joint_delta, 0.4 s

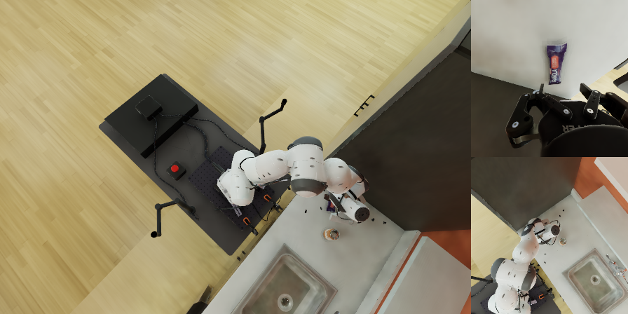R joints 38 28 -6 -125 46 143 -128, 426 336 75, -21 33 -92, -87 -49 2, 87. Camera 155 -225 1423, -23 25 -94, 75 67 0

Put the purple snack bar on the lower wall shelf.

R488506509511507496492500
